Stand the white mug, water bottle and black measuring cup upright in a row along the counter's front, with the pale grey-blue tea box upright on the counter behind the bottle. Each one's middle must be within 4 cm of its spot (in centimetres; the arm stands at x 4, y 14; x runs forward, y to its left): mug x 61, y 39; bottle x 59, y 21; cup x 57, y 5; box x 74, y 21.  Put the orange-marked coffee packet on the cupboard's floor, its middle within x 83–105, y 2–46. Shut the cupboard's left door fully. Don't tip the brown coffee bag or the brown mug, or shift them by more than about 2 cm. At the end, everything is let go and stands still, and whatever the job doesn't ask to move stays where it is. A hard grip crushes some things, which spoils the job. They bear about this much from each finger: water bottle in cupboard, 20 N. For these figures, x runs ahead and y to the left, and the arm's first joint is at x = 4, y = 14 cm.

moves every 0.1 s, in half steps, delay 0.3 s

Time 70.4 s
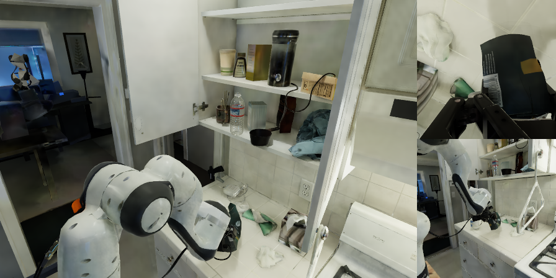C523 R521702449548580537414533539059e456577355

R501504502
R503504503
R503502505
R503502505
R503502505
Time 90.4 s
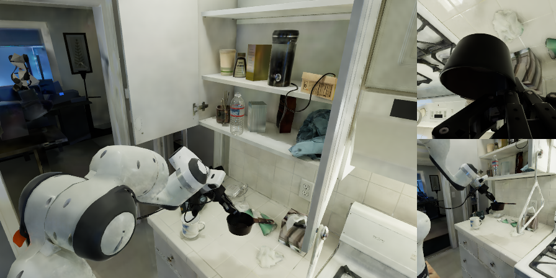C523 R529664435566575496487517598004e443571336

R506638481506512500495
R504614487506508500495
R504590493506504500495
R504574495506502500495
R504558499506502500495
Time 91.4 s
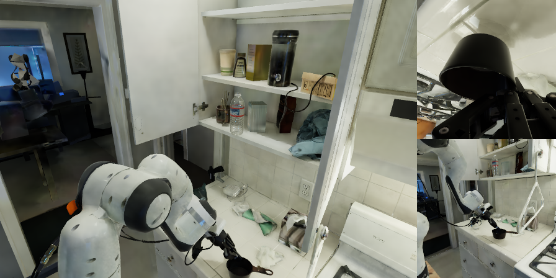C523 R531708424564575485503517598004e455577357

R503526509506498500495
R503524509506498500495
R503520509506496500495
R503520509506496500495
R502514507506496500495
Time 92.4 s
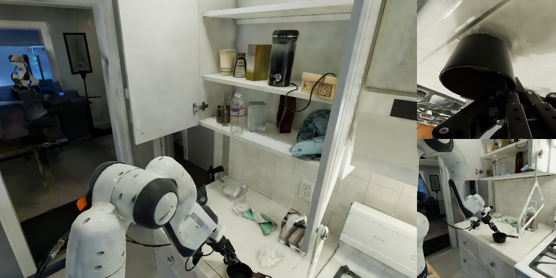C523 R531714424564575484504517598004e457579361

R501506504
R498506501
R496502501
R496500501
R496500499
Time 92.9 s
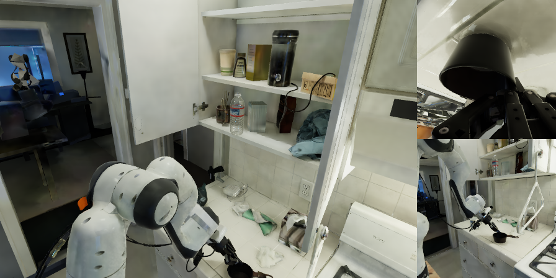C523 R532715425565575487503515599004e458580361

R496500499
R496500499
R496500499
R496500499
R496500499
R497500497
R497500497
R497500497
R497500497500502500533
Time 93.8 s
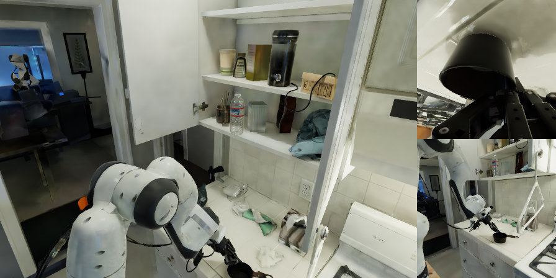C523 R532715425565575488502514599004e458580361

R497500497500502500533
R497500497500500500532
R501498498500500500522
R502496501500500500512
R504496501
R504496501
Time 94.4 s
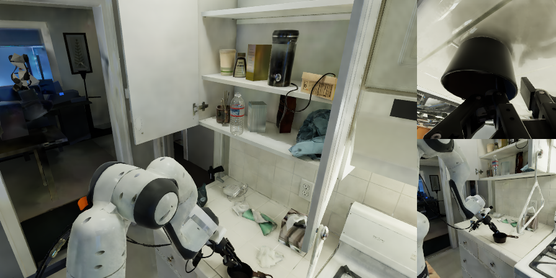C523 R531716425564575488503514599030e458580361

R504496501
R504496501
R504496501
R501496502
R501496502
R501496502
R489474509
R476452516500496500500
R465408538500488500540
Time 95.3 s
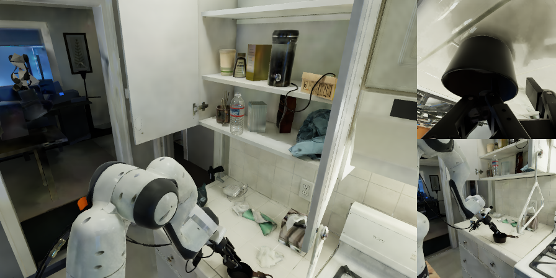C523 R531715425565575488503514599038e457579361

R457372552500480500540
R462342564498474499540
R470326570499470498537
R481322576499466498527
R490326581499464498518
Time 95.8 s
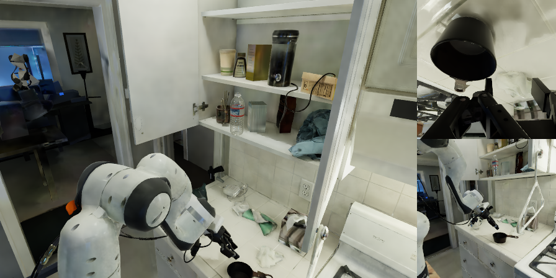C523 R528703433565576495496511599056e453576355

R495332584498462499508
R499338592498460501500
R499342598499458502500
R502346603502458501500
R501346605502456501500
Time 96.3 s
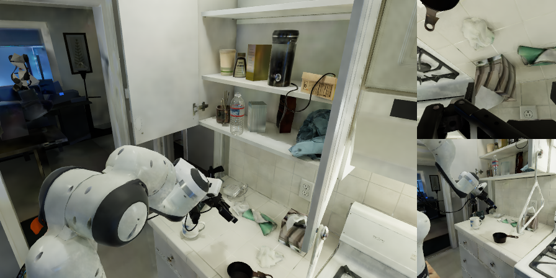C523 R526668449566574512473508596088e445571342

R501348605502456501500
R501346605502454499500
R501344605505454497500
R501344607507452496500
R498344608510452495500
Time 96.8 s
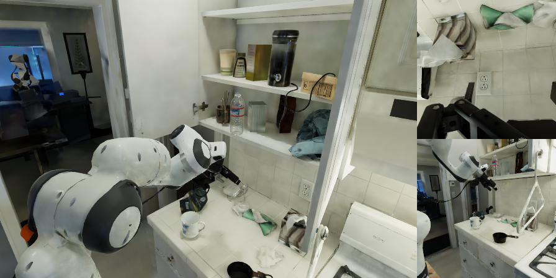C523 R526635467560573533448505585088e444571338

R498348608512452493500
R499350613513450491500
R499370606513454491500
R499386600513460491500
R500416588511468493500
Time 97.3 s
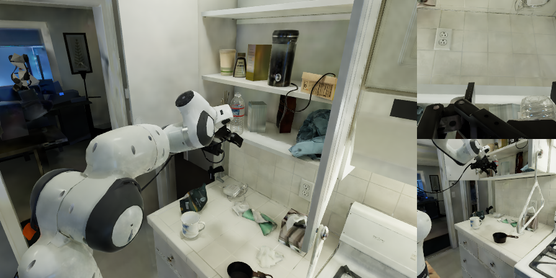C523 R525601481549567556425501566088e445571339

R499440577508474494500
R500474563503482497500
R500498548501490498500
R500514540498494499500
R500520534498496501500
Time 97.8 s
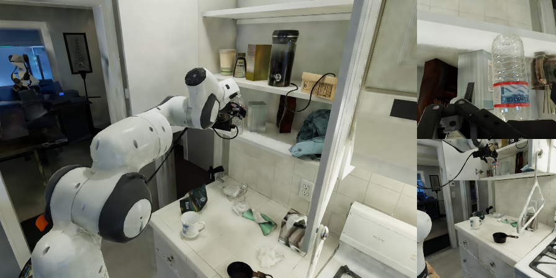C523 R525578492539558572412500548088e447572345

R499520531
R497520530
R498518527
R500512519
R501504509
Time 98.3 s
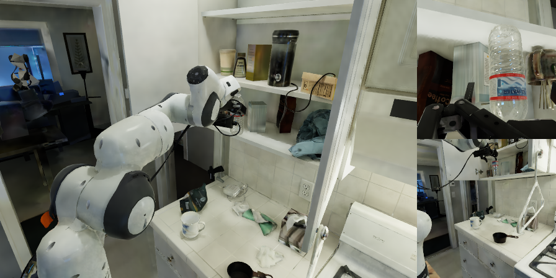C523 R525577494538557573411500546088e448573347

hold
R499496496
R498498493
R495502494
R495504494
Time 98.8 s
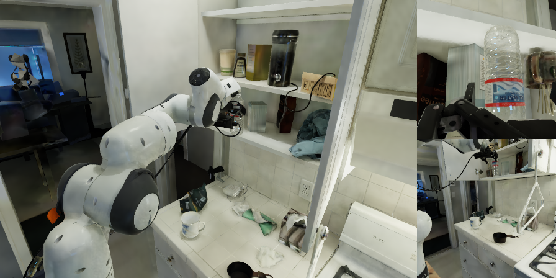C523 R525579498537557573411500545088e449574351

R495504494
R498504493
R498504493
R498502493
R497502495
R497502495
R497500495
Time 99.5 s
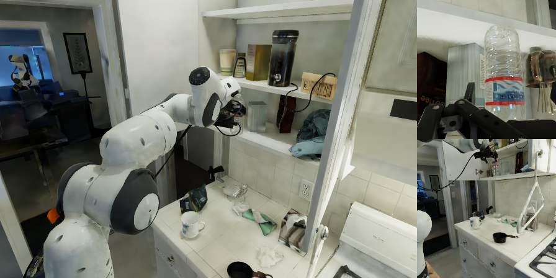C523 R525578498537557573411500545088e449574351

R509502519
R521504542
R534502567
R544500589
R549498592
R548498588
R545496572
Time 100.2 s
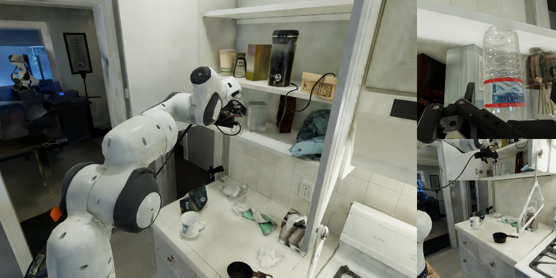C523 R526579500536559572411500545088e450575353

R540494560
R534492546
R530492539
R525494529
R522496524
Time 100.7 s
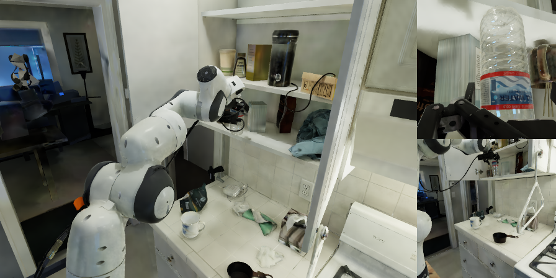C523 R531580512536559572411500545088e455581365

R521498519
R520500517
R519500514
R519502514
R515502513
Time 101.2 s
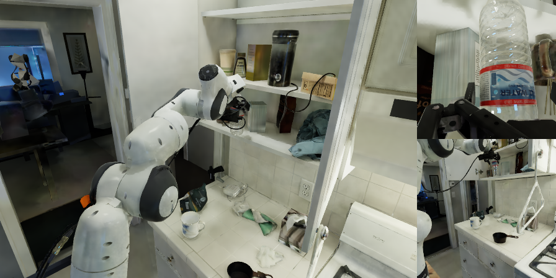C523 R532579514536558572411500545088e456583369

R510500509
R504500507
R499498504
R496496501
R497498497
